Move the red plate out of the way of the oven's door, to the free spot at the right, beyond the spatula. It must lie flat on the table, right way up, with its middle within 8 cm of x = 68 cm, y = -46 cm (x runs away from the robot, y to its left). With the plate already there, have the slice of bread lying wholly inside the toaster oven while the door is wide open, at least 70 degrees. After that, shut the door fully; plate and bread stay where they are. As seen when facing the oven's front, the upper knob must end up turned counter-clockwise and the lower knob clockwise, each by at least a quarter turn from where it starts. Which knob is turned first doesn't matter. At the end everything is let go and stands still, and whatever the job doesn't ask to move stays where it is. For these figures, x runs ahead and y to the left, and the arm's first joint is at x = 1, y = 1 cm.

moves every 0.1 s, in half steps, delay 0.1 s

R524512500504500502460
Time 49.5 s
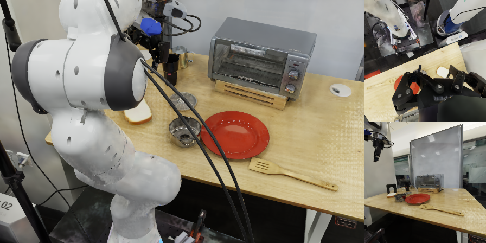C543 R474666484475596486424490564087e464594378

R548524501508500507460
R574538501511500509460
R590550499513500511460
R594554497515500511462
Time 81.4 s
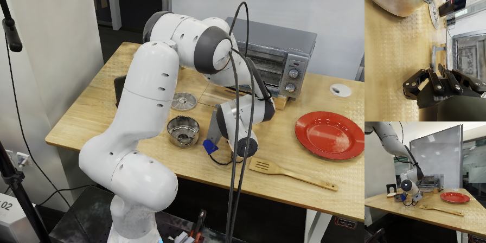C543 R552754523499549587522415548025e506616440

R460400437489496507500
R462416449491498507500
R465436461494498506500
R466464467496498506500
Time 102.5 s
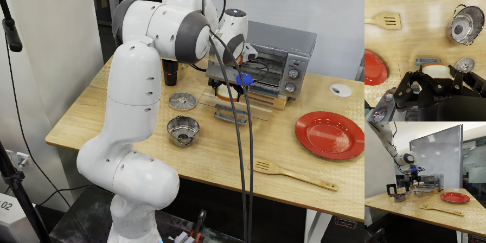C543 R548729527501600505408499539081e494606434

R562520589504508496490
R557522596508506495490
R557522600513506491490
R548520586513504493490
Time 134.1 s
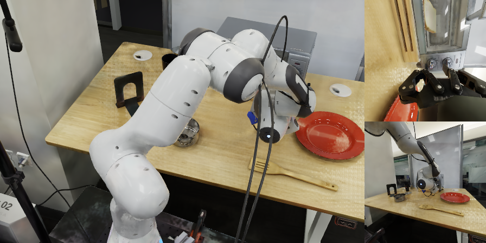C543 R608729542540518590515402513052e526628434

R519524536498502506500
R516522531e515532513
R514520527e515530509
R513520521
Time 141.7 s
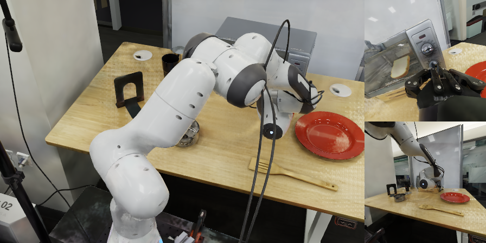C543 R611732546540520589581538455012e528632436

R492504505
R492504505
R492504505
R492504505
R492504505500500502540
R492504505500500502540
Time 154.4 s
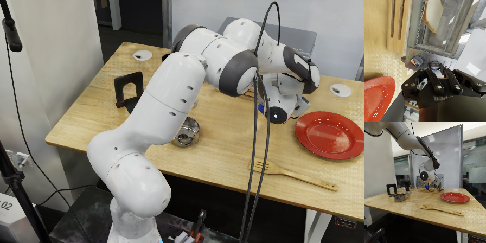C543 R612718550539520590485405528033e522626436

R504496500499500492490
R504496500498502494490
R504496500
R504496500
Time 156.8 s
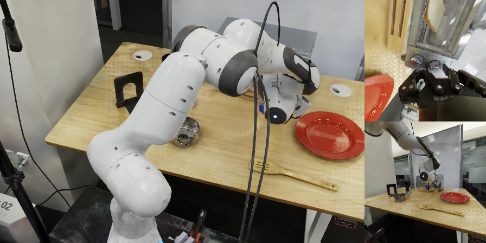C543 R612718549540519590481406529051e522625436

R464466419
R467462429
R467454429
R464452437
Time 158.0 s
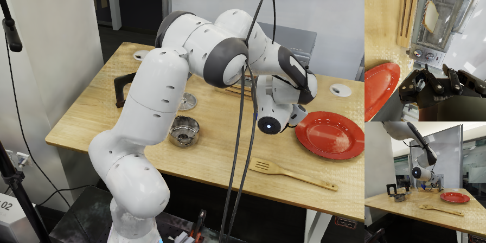C543 R604710531542519589482406529051e514612426

R484476475
R485478481
R487480485
R489484489
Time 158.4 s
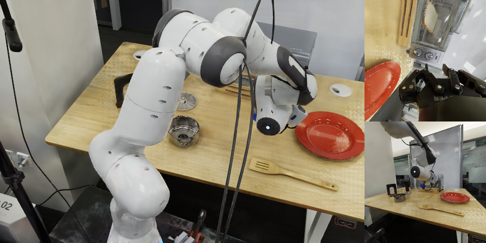C543 R603709529542519589482406529051e513610425

R490486493
R490486493
R492486493
R492486493
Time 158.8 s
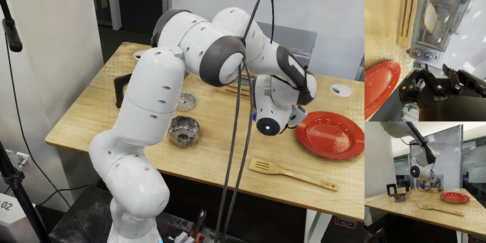C543 R603709528541519589481406529051e512609424

R494490496
R494494500
R496498502
R498502504
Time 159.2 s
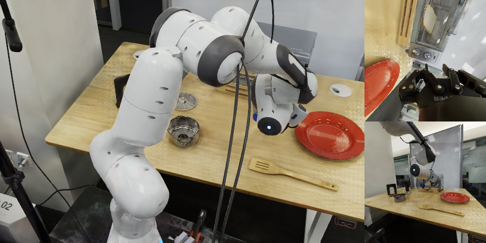C543 R602707527540519590480406529051e512609423

R500504502
R502504502
R504504500
R504502500
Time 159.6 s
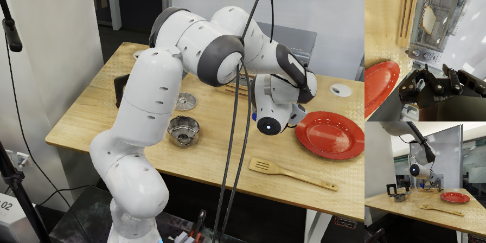C543 R602707527540519590481406529051e512608423

R504502500
R504502502
R502502502
R502502502
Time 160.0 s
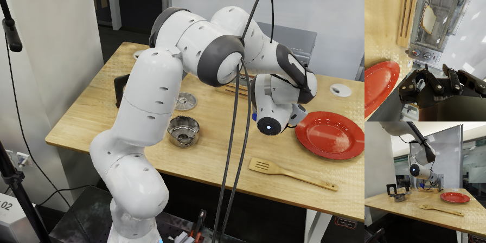C543 R602707527540519590481406529051e512608423

R502502502
R502502502
R502502502
R502502502
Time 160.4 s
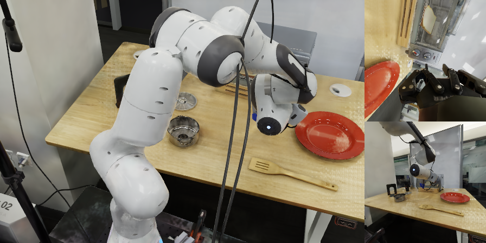C543 R602707527540519590481406529051e512608423

R502502502
R502502502
R502502502
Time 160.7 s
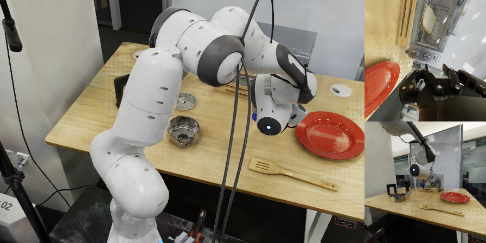C543 R602707527540519590481406529051e512608423

R502502502
R502502502
R502502502
R502502502
done
